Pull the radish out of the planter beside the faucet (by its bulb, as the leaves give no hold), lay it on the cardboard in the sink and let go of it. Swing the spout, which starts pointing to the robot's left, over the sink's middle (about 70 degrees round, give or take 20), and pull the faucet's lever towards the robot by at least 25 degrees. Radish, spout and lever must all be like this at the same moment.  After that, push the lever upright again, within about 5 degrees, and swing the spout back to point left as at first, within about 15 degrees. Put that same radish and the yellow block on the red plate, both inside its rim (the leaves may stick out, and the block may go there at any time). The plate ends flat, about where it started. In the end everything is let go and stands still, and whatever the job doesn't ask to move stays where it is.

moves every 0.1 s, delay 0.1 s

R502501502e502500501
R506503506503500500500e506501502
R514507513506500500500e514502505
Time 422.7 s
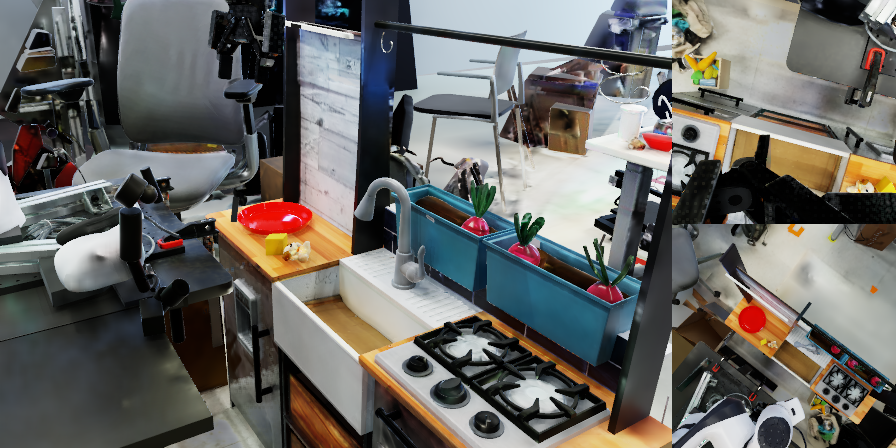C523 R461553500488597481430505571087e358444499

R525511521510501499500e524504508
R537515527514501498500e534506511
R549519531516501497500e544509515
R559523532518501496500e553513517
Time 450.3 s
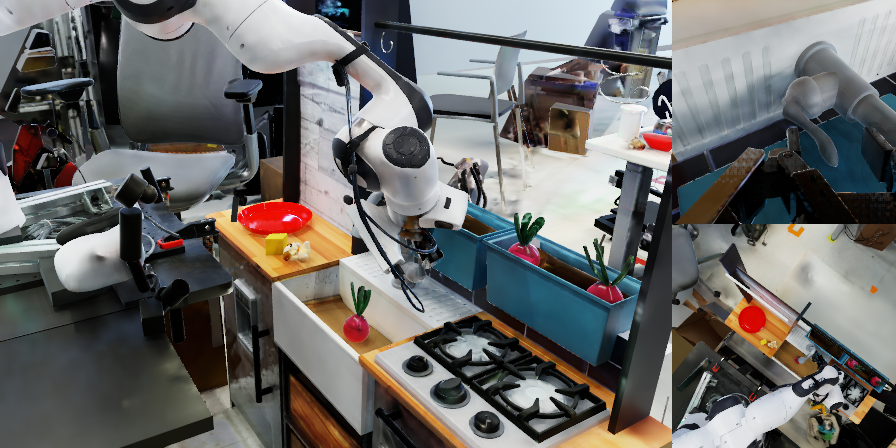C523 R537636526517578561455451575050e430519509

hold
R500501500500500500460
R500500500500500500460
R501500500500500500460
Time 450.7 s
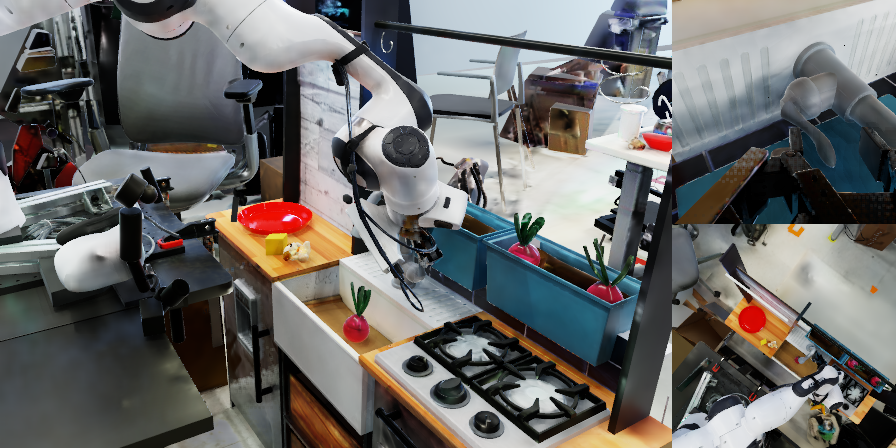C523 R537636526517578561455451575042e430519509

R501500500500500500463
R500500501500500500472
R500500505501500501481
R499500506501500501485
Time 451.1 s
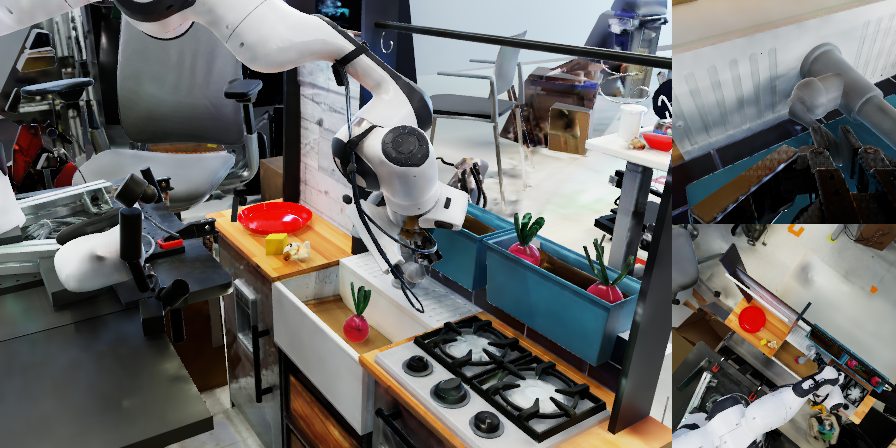C523 R537636525518578560456452576016e430519509

R499500506501500501485
R499500506501500501485
R499500506
R499500506
R499500506
R499500506
R499500506502500499490
R498500506503500498490
R497500505505500494490
R495500504507500490490
R494500503510500486490
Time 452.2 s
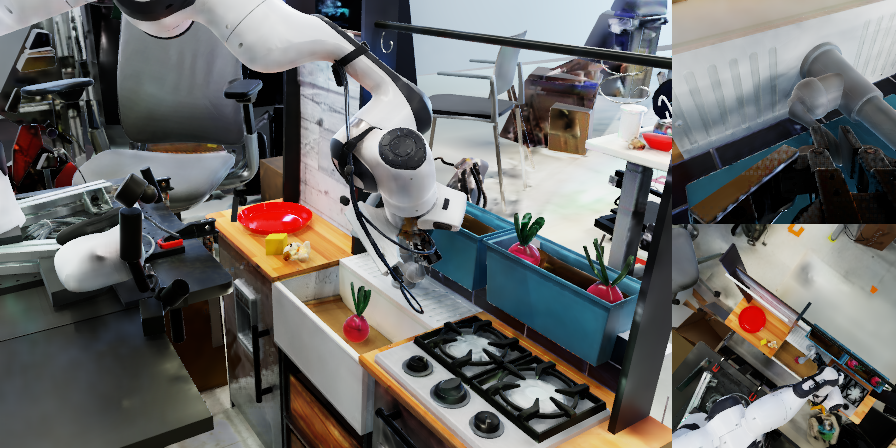C523 R537636524519577561454452575016e429518509

R493500502511500484490
R492501502512500482490
R492501502512500481490
R492501502513500481490
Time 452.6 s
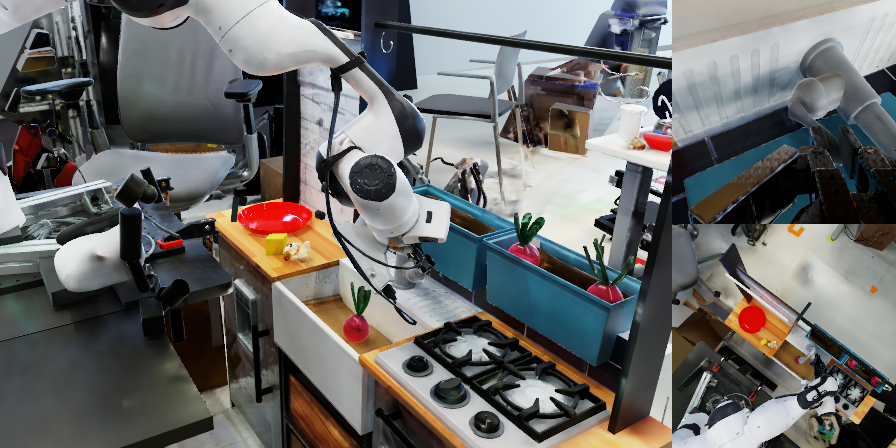C523 R535637523531567568446453570016e429515505

R492502502513500481490
R492502502513500481490
R492502502513499482490
R492502502512499483490
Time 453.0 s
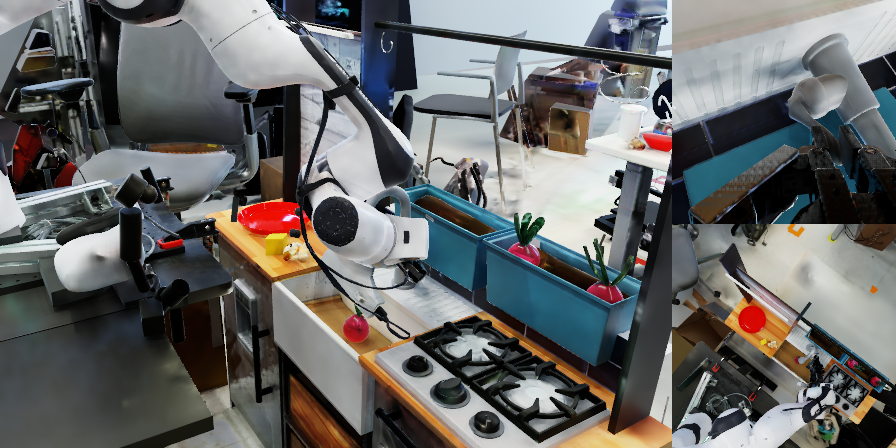C523 R533638522543552574438457566016e430515498

R493502502512498484490
R494501503510498487490
R495501503508498490490
R496500504506498494490
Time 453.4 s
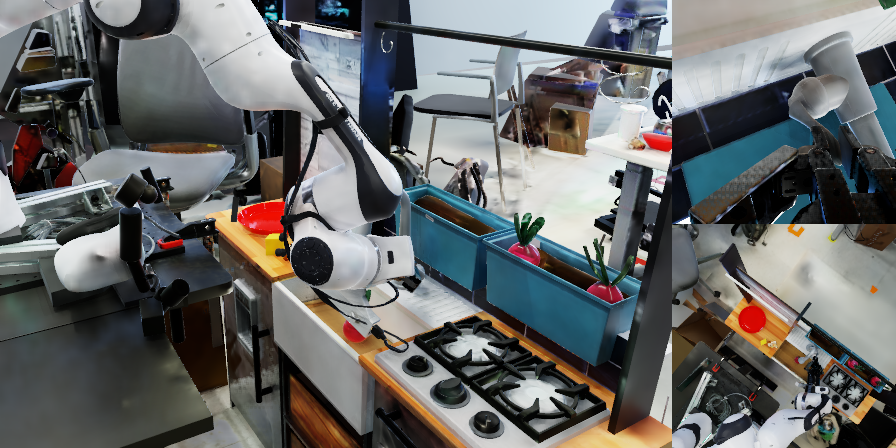C523 R532639522550539577433461563016e430519492

R497499504504497496490
R497499505503497498490
R497498505503497498490
R497498505503497498490
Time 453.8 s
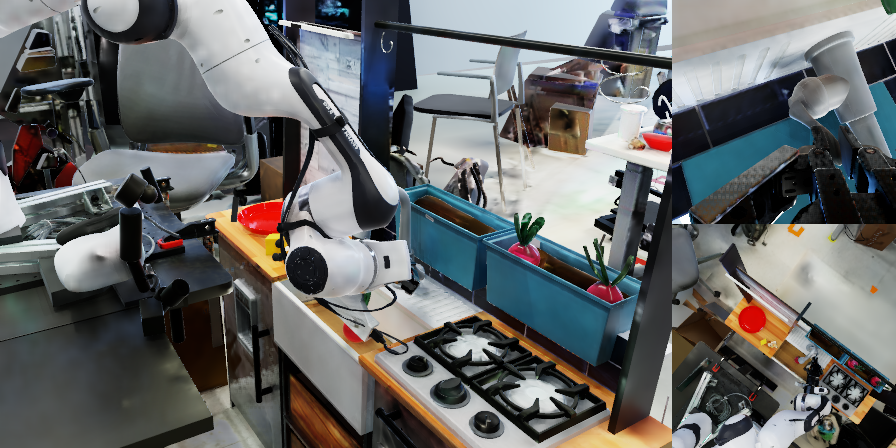C523 R531639521551536578432462563016e429519491

R497498505503497498490
R497498505503497498490
R497498505503497498490
R498498505503497499490
R498498505502497500490
R499497506500497504490
R500496507498497508490
R502495508495497512490
R503494508493497516490
R504494509491498518490
R505494509491498519490
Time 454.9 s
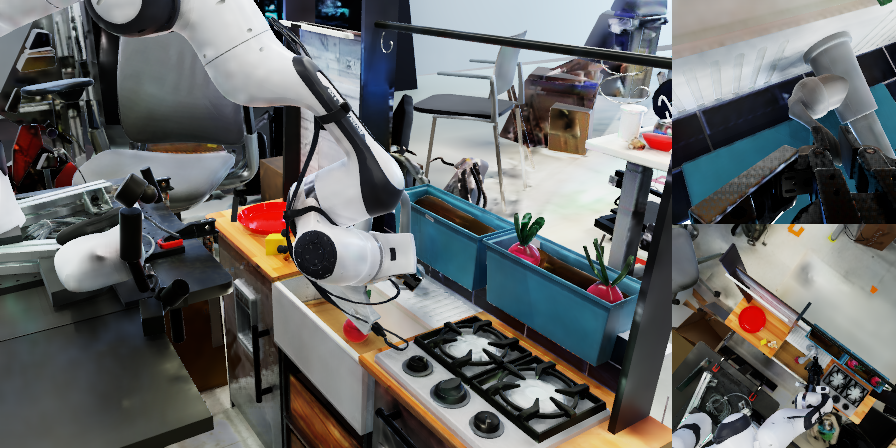C523 R532638522548544576435459564016e430517494

R505495509491498519490
R505495510491498519490
R505496510491498519490
R505496510491498518490
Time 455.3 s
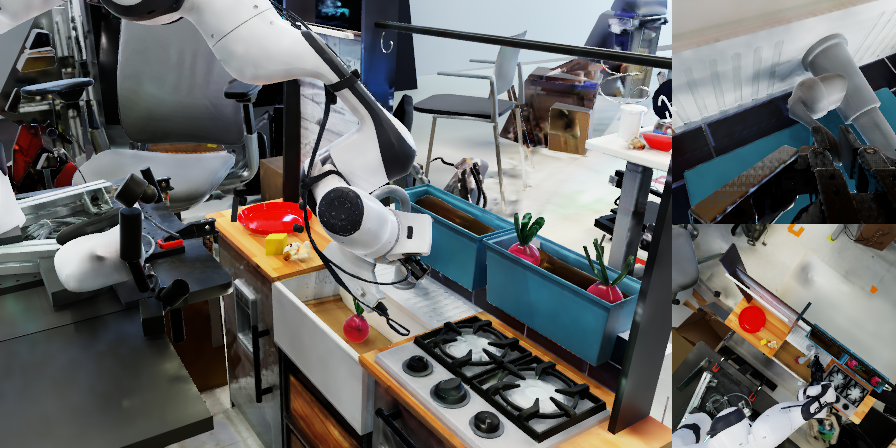C523 R534637523539559571442455568016e429514501

R505497510492498517490
R505498509493499516490
R503498509495499513490
R502499508497499511490
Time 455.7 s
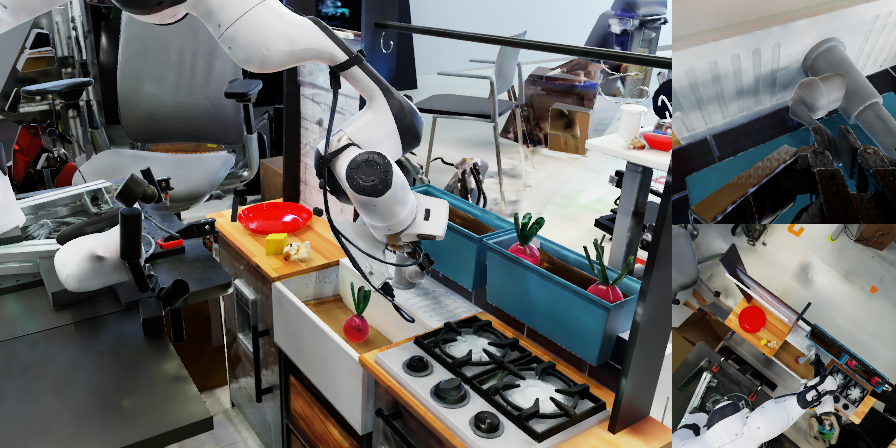C523 R535637524529570565449454573015e429514506

R501499508499499508490
R501499507501499506490
R500499507501499504490
R500499507502498504490
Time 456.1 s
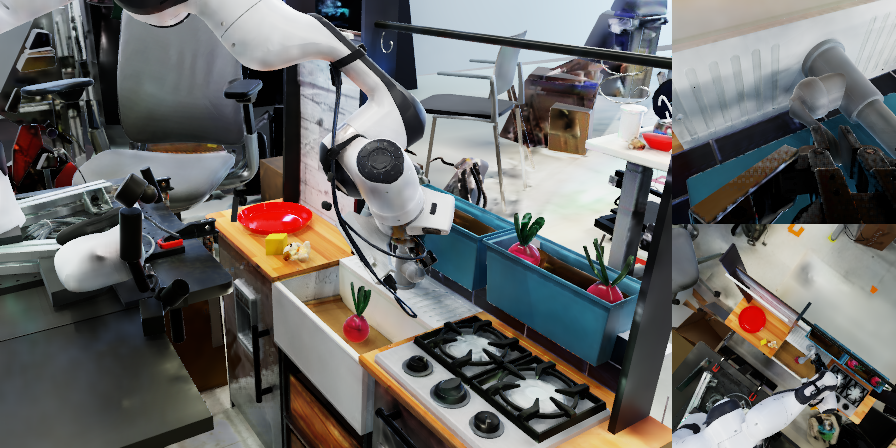C523 R536636524527573563451454574015e429515508

R500499507502498504490
R500499507502498504490
R500499507502498504490
R500499507502498504490
R500499507502498504534
R500499506502498504534
R500499506502499504533
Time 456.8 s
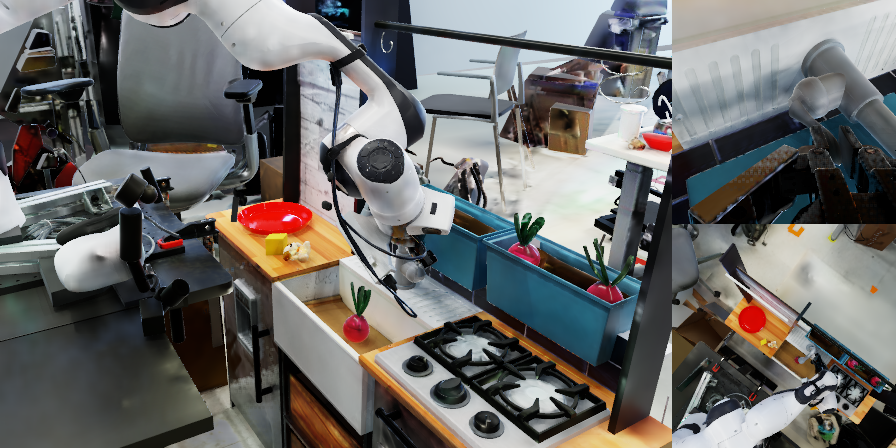C523 R536636525526573563451454574020e429515508

R500501502500499503525
R498494490499499502516
R496487479498500501508
R493476469
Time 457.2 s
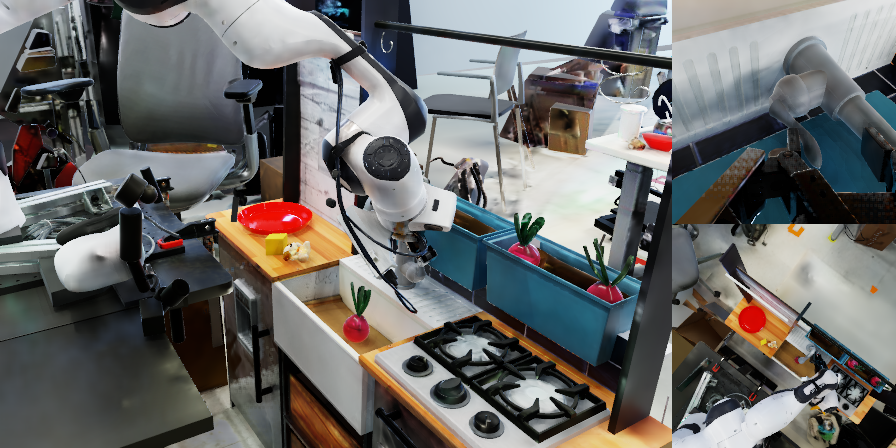C523 R535635527523572565451451572049e429514508

R489466464497501500500
R482454463493502499500
R475445464489502498500
R469439467485502497500
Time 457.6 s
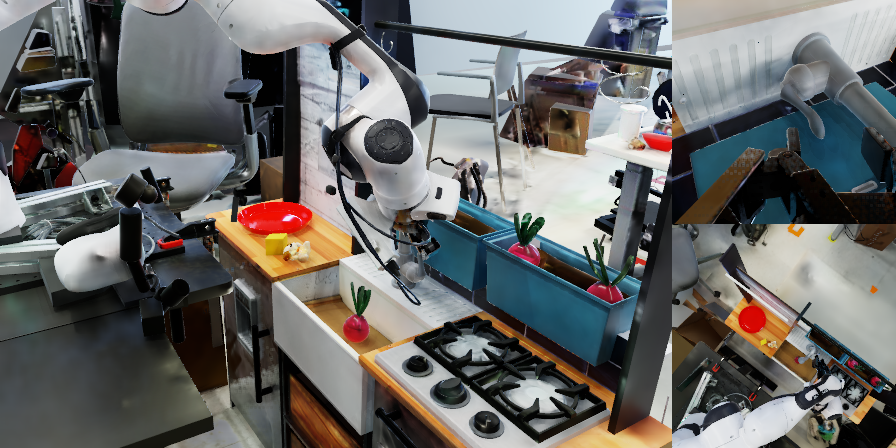C523 R535627520523575563451453573050e428507508

R464437470481502496500
R458441479481502496500
R453445487482503496500
R450459502487503497514
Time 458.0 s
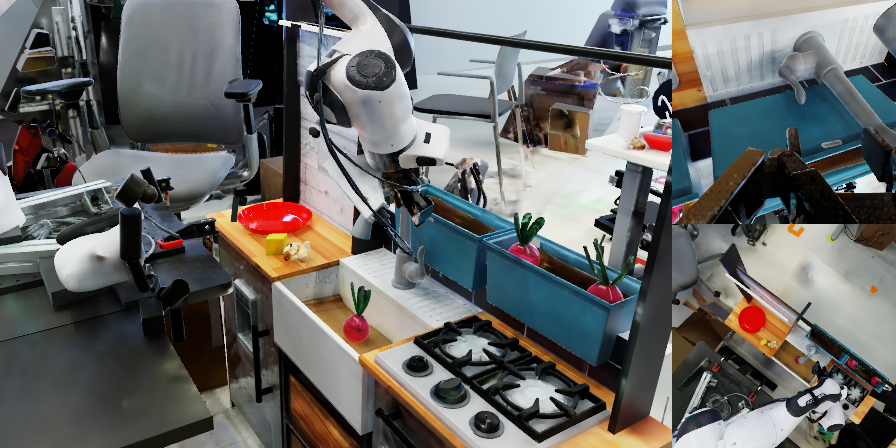C523 R529609514525582551449466579050e421489513

R450471513491503498514
R458484510494503499511
R462490512495502499515
R465492515496503499512
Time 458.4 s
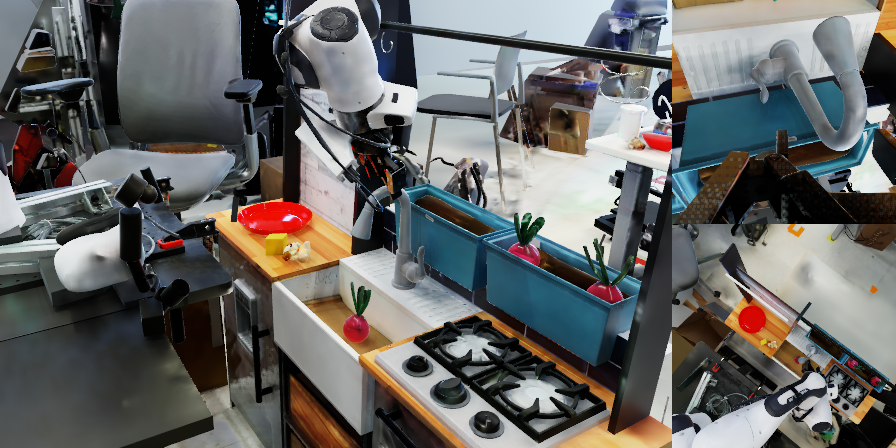C523 R519601521526585545449472581064e411476518

R473493509496503499512
R482501509497503498506
R490509506497503498500
R497517502498504498500
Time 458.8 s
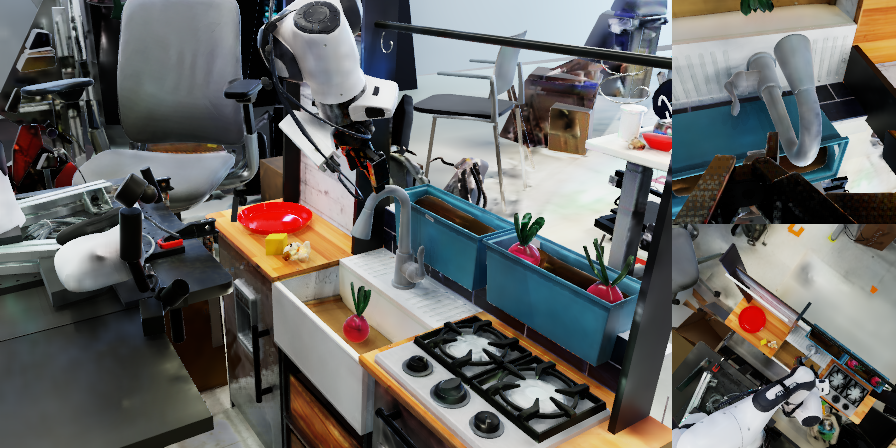C523 R512601528525586544449473581076e407472521

R504523498498504497500
R509527496497504497500
R513530495497503496500
R517528494497502496500
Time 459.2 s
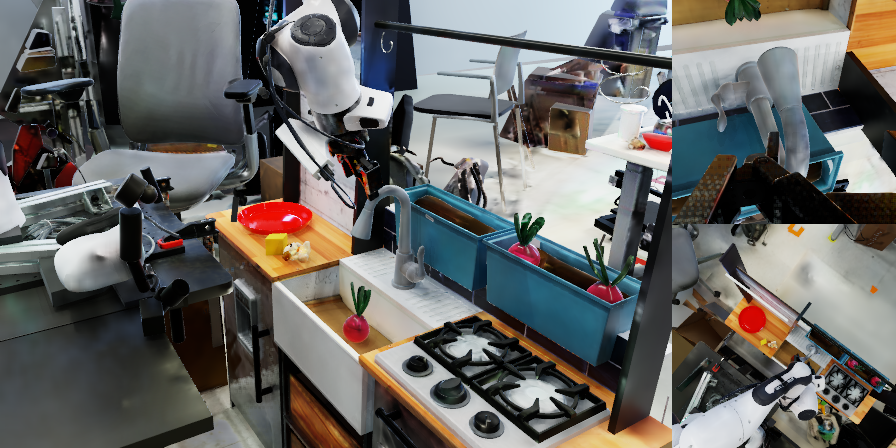C523 R510606532524586544450472582075e408474523

R518526493497502495500
R517518490497501495465
R515511488497501495465
R513506487498501495468
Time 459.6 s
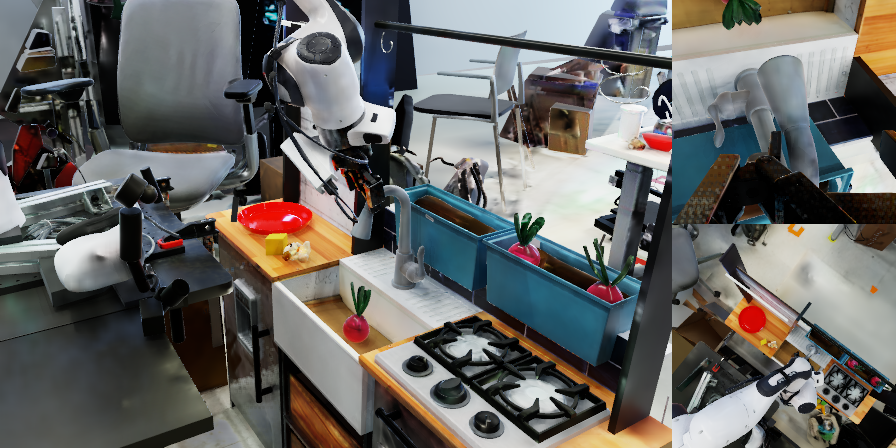C523 R512613534523587544451472582068e412479525

R512503487498502495477
R508501493498510497486
R505501498498518499495
R500501508498523501500
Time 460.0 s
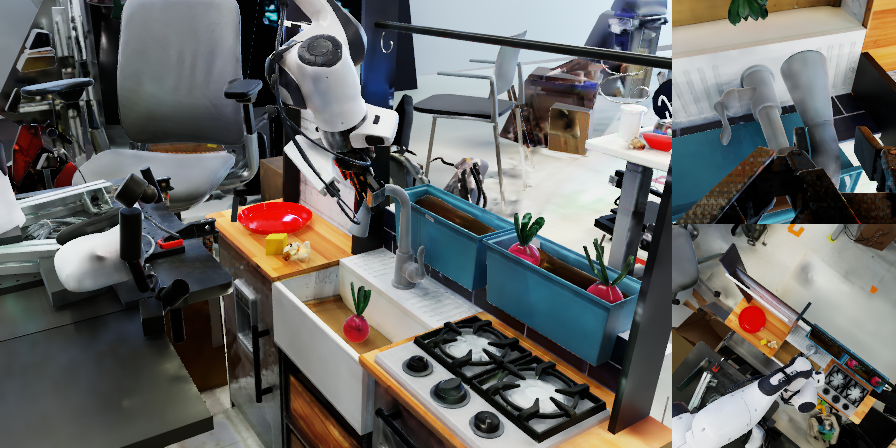C523 R514614534526587543454473584040e412480525

R495502515498527503500
R495502520498528505500
R495501521498528505500
R497500511498521503500
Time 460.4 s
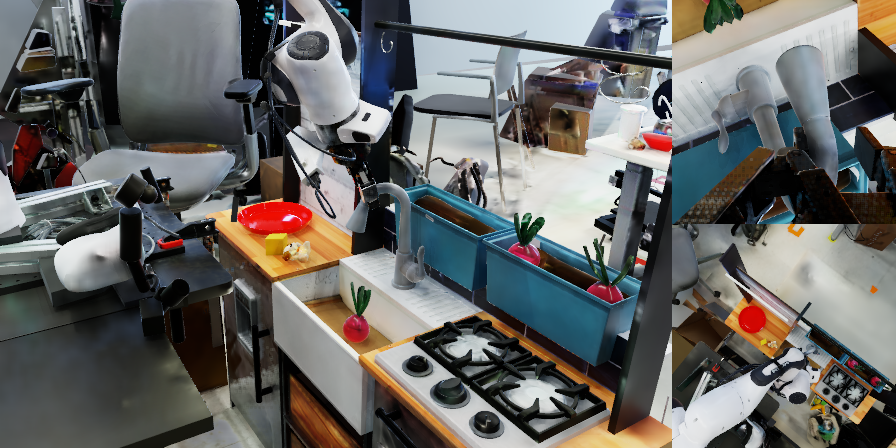C523 R515614541532588536476471593040e410480530

R499501507498519503500
R502502502498518503500
R504501500498518503500
R506501498497514502500
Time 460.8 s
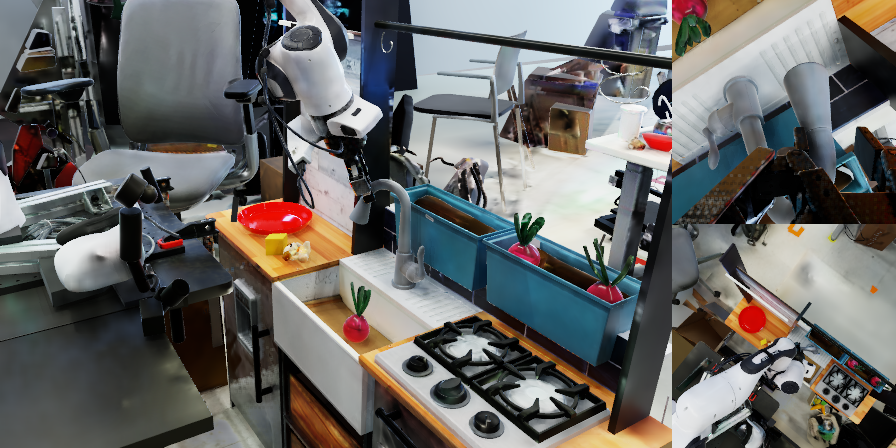C523 R514614547534589531495469595040e408481535

R507501498497512501500
R508501497497511501500
R509501497496511501500
R510501497496511501500
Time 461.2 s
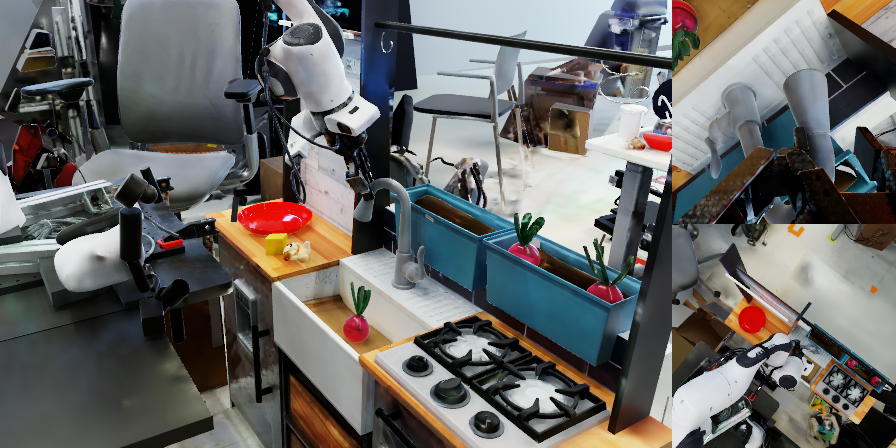C523 R515614549535590527506469595040e407482538

R510501498496511501500
R508501496496508500500
R507501493496505499500
R506501491497503498500
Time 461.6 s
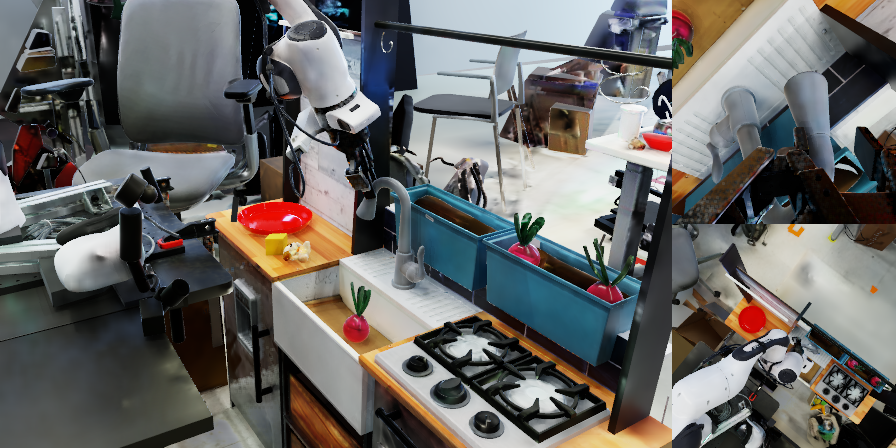C523 R516614551535591524515469594040e406484541

R505500490497503498500
R505500490497503499500
R505499490497502499500
R504500492497502499500
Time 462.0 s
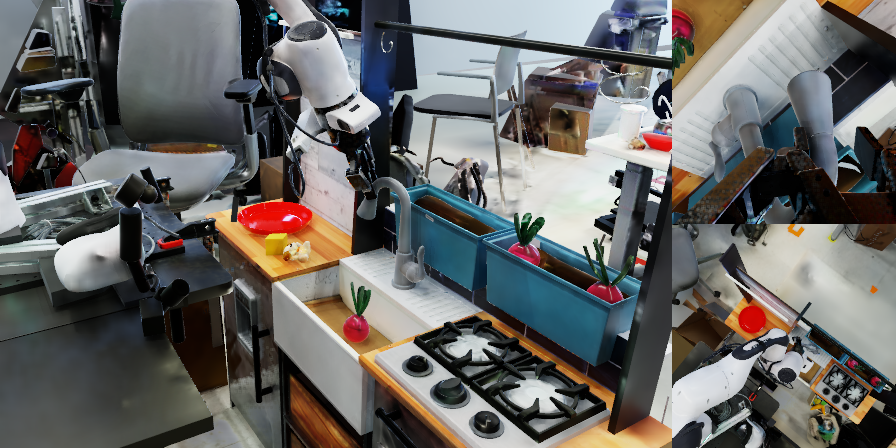C523 R517614551536591523516470594040e406484541

R502500495
hold
hold
hold
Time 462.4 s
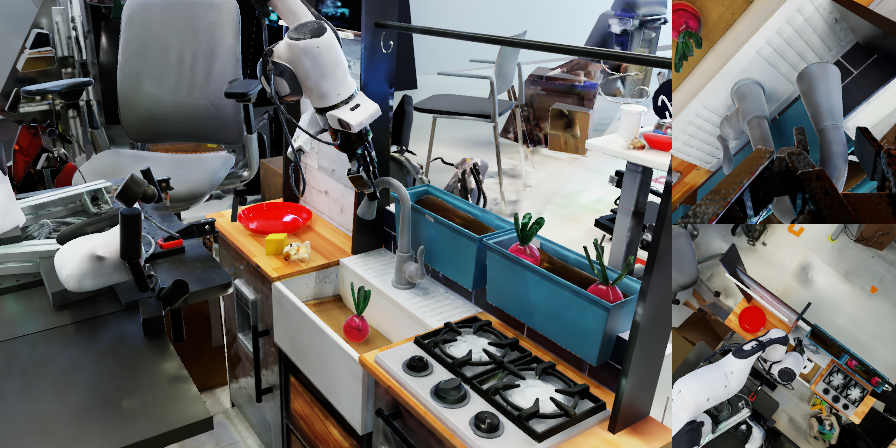C523 R518614549537591520517472594040e406485542

hold
hold
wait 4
R495490497501499500509
R490479494501499500509
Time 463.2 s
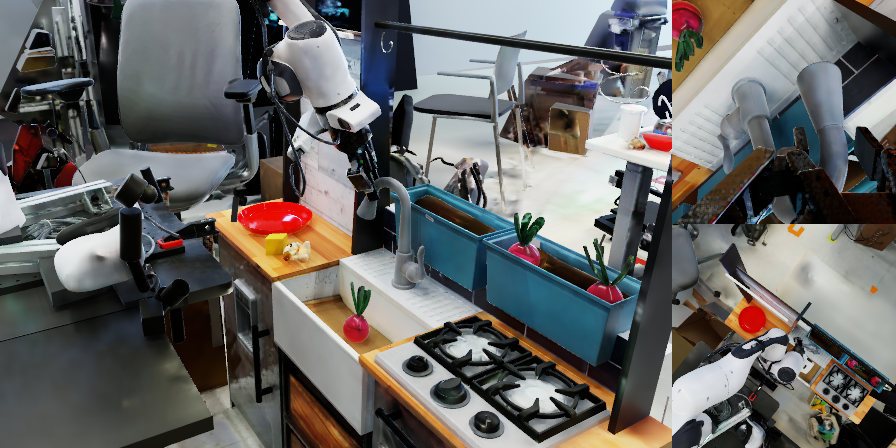C523 R518614549537591520517472595041e406485542

R484468490501499500518
R477459487501499500511
R467467479501499501509
R460479472
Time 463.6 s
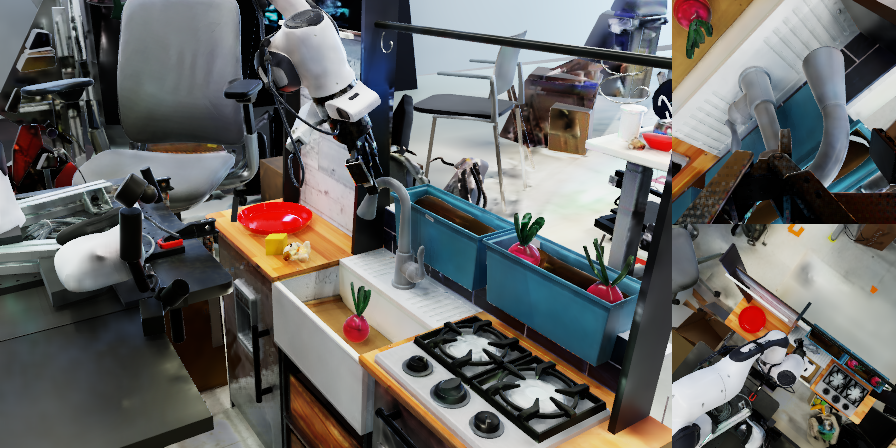C523 R517608545538591519517473595060e404481541

R457490468
R460506467500495501500
R465516469499493501500
R471522473498492501500
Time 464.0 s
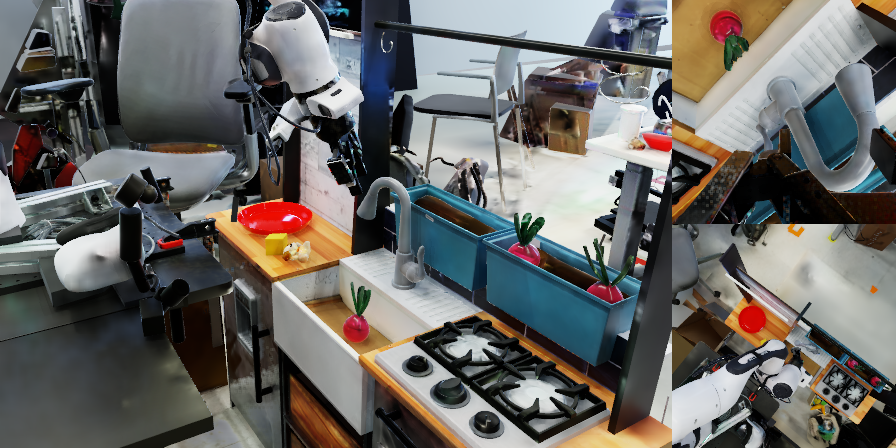C523 R508607536536592518517475595061e401475537

R479530480497489500500
R486536486495487500500
R492542490494486500500
R497547491493486500511
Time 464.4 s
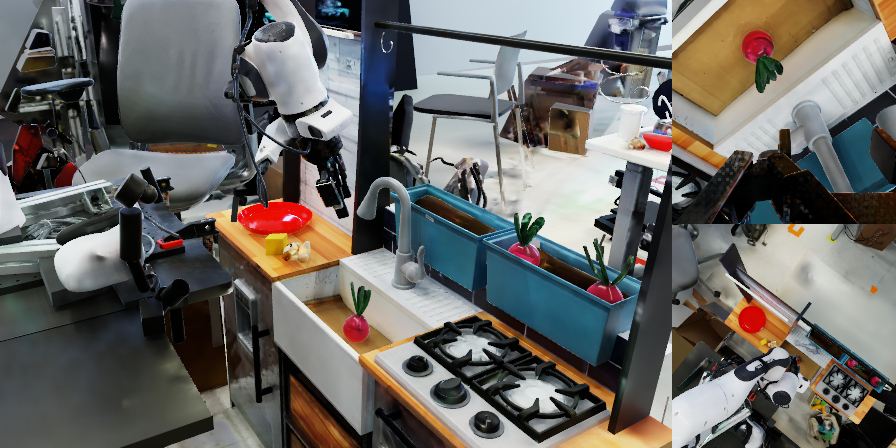C523 R502616529532593517509479597061e404476535

R502549493492485500511
R505550493492485499508
R507550492492485499500
R508548492493486499500
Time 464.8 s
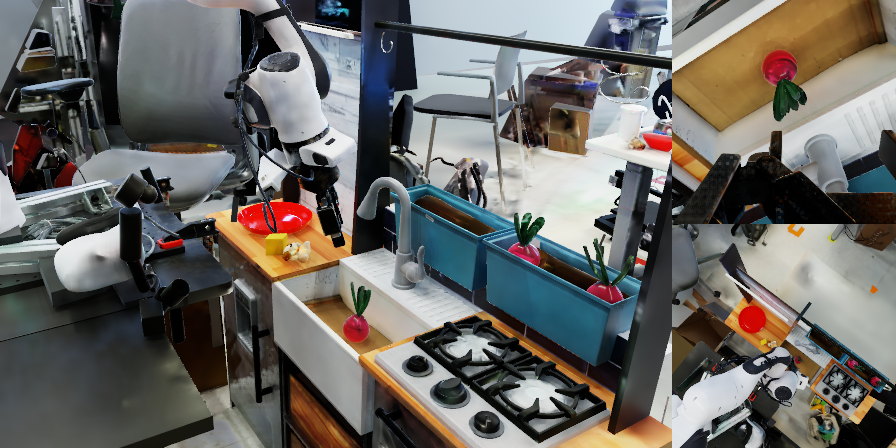C523 R499630526527595513495488599071e409485537

R508543493494488499500
R508534495495490498500
R508528497496491498500
R508523498497492498500
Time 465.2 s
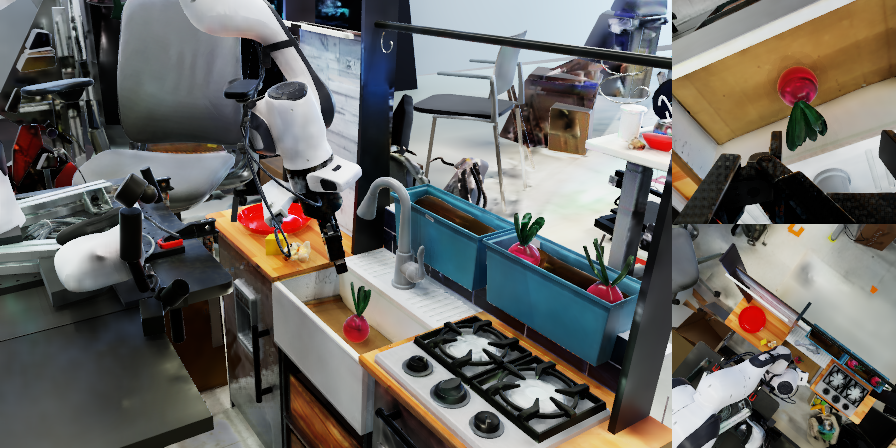C523 R499642524525596509484495599071e414495539

R507519498498493498500
R506516498499494498500
R505514498499495498500
R505512498499495498500
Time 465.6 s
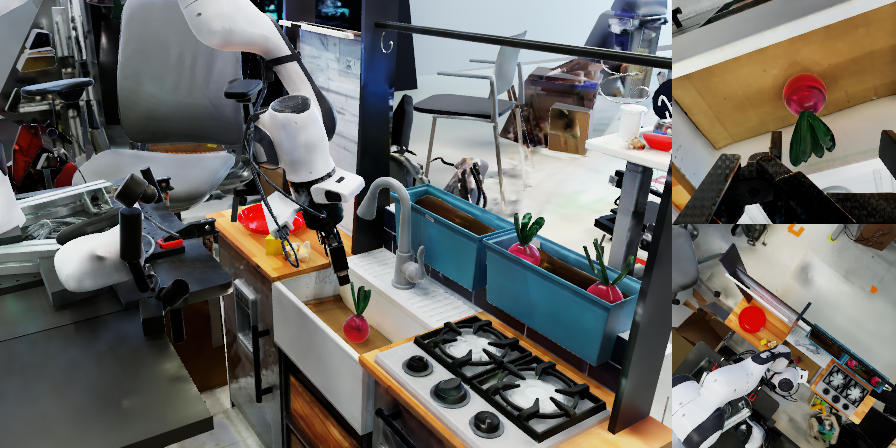C523 R500648523524597507479498598071e416500540

R505511499499496498500
R504511499500496499500
R504511500500496499500
R504508500500496499500
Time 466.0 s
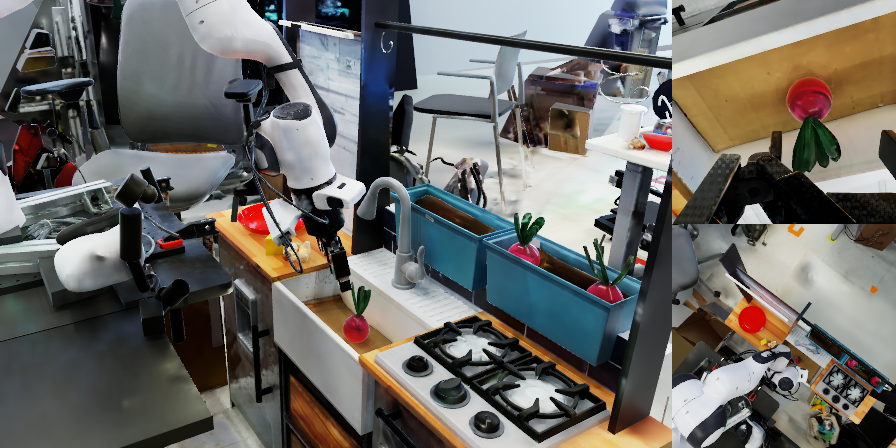C523 R500650522524597506476500597071e416503540

R504505500501497498500
R504503500501497498500
R503501500
R503501501
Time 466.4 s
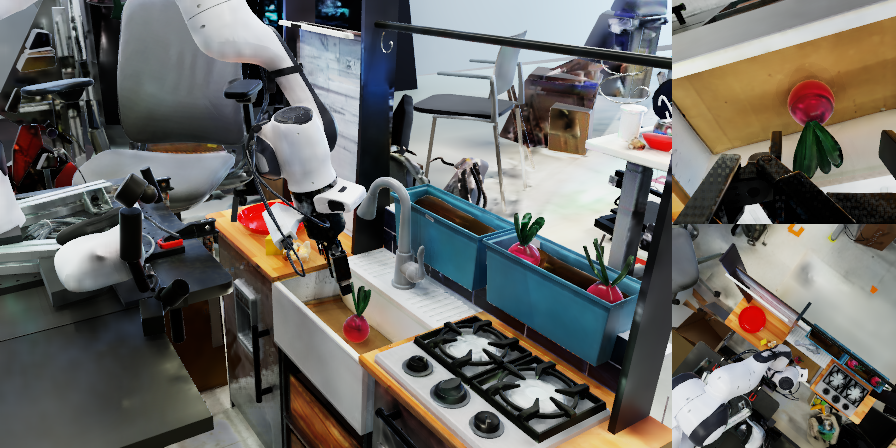C523 R500652522524597506475500597071e417504540

R503501501
R502500501
hold
hold
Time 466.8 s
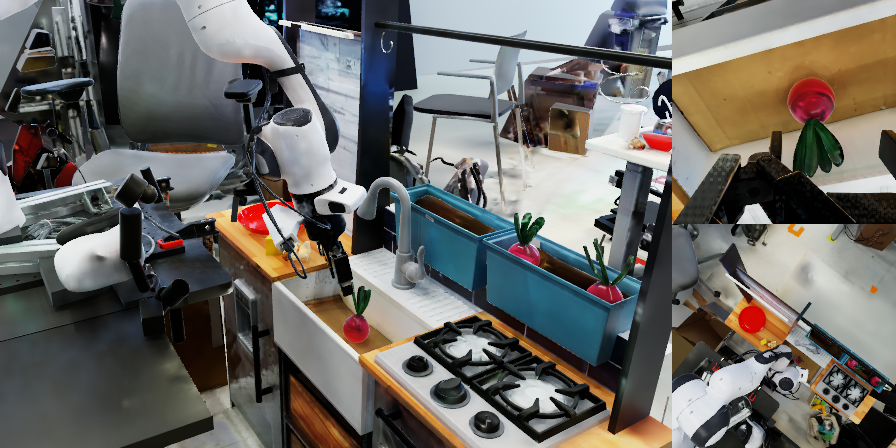C523 R501652522525597507474500596071e418505539

hold
hold
hold
hold
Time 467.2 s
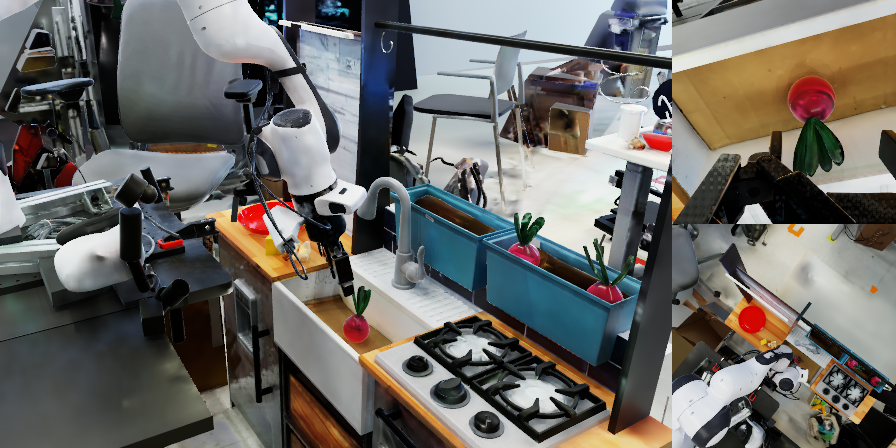C523 R501652522525596507473500596071e418505539

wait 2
R503512501
R506525503
R510539504
R512550502
R511543500
R512542499
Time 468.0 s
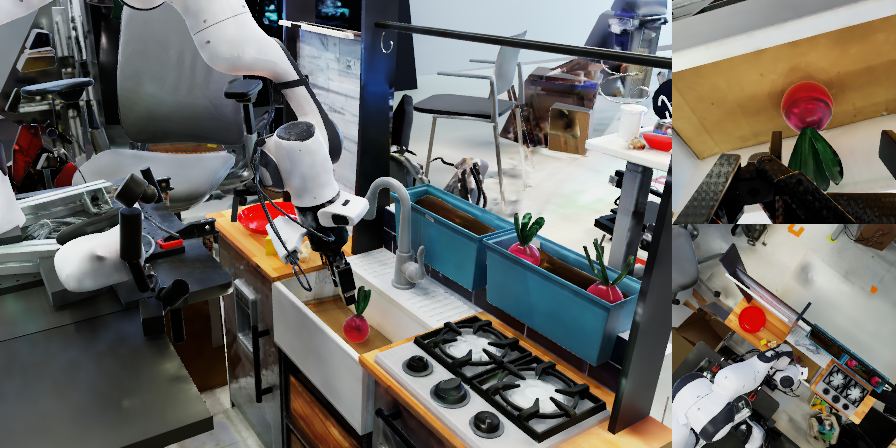C523 R502660524525597508472499596071e419511539

R514538500
R513530501
R512529501
R510526501
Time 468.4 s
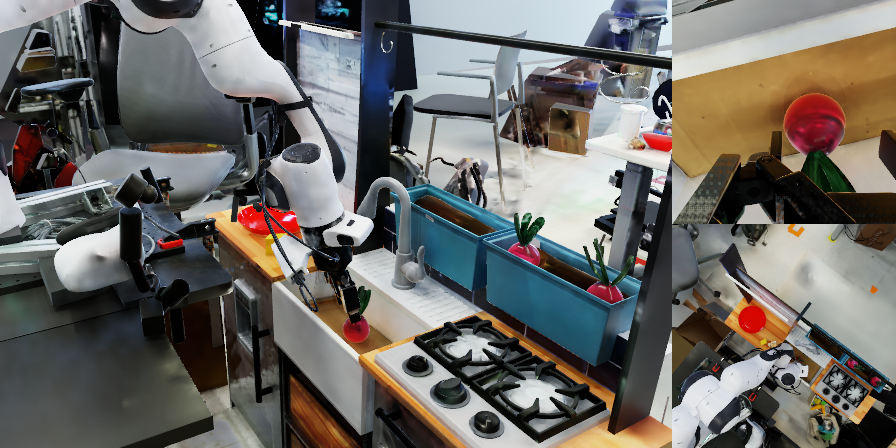C523 R505669524525597508471500596071e421521538

R509525501
R508523500
R506518500
R506516499
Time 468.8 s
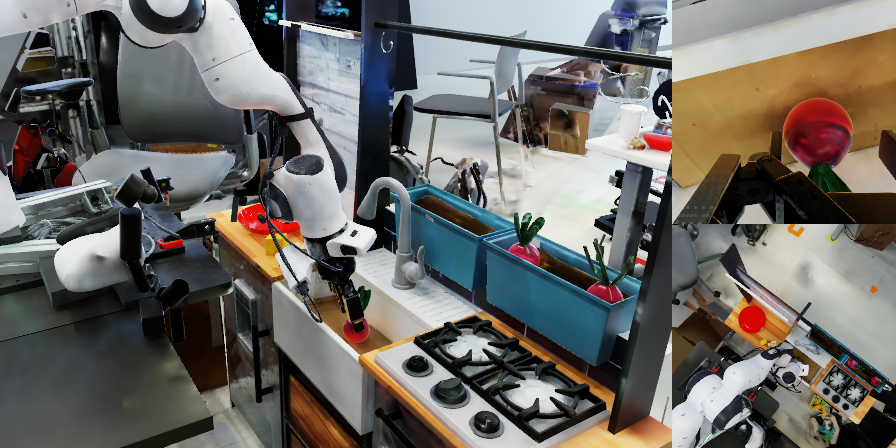C523 R506674525525596508471499596071e421526538

R505515499
R505515499
R504517499
R504516499
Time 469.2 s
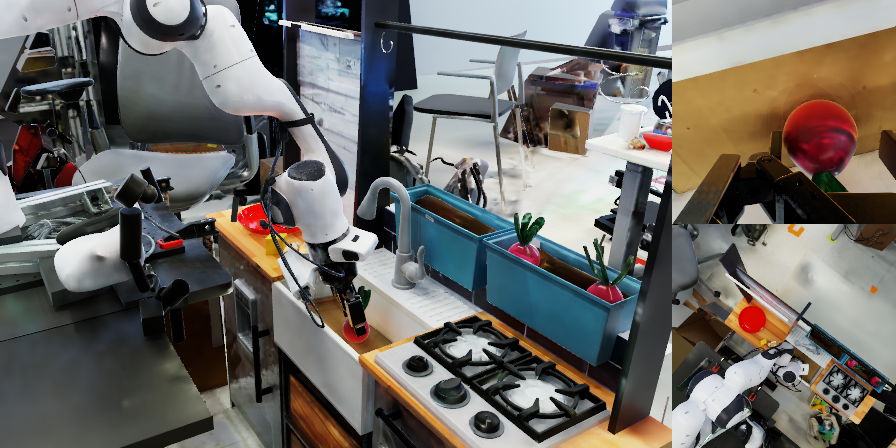C523 R507676525526596508472499596071e421529537

R503514498
R502511498
R502509497
R502507497
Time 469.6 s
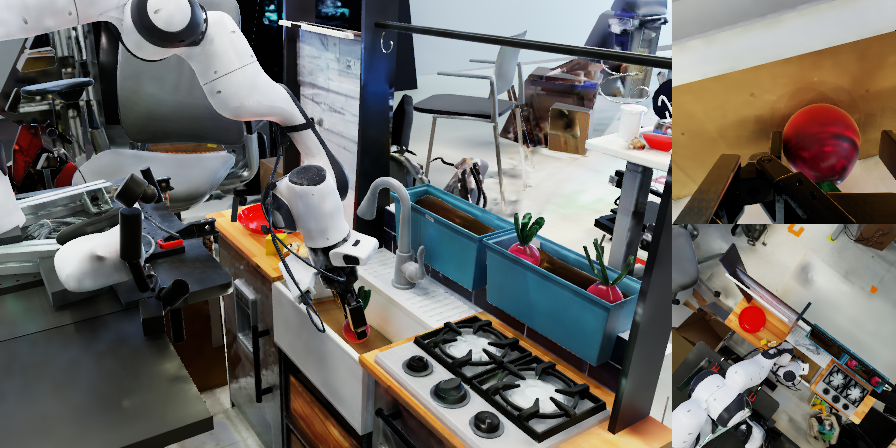C523 R508678525526596509472499596071e421532537

R501507497
R501506497
R500505498499501501460
R500503499499501501460
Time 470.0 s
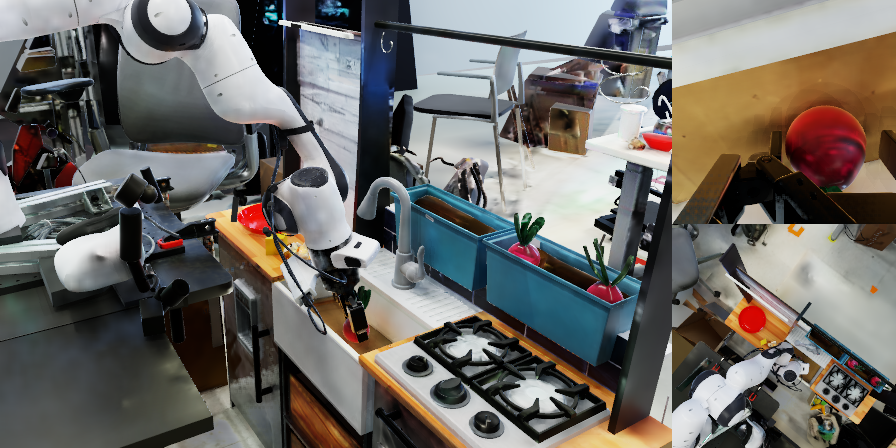C523 R508679525526596508473500596070e421533537

R500501500500500501460
R499499501500500501460
R499499502500500501460
R498499503500500501460
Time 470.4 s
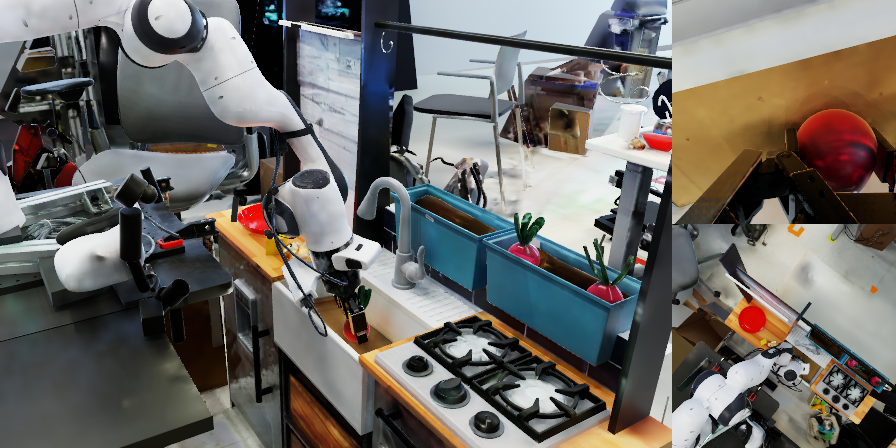C523 R509680524525596507474500596052e421534537

R498499503501500501460
R497500502
R498500500
R498499499
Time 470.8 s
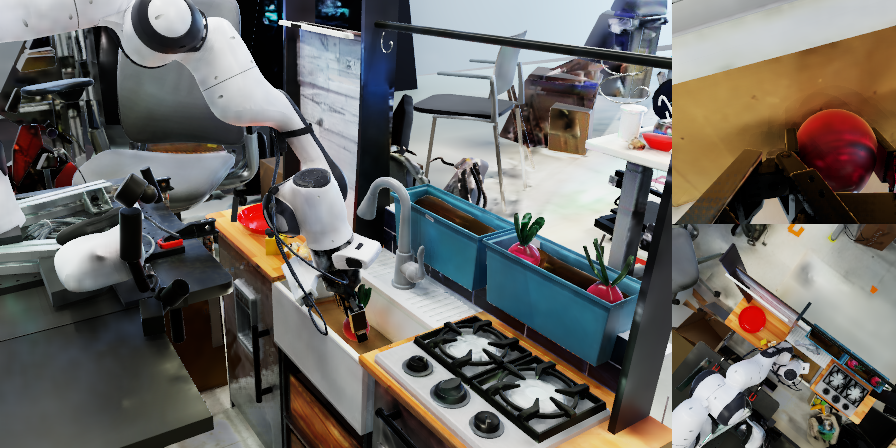C523 R509680525525597507473500596052e421534537

R499499499
hold
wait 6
R497484500
R496470500
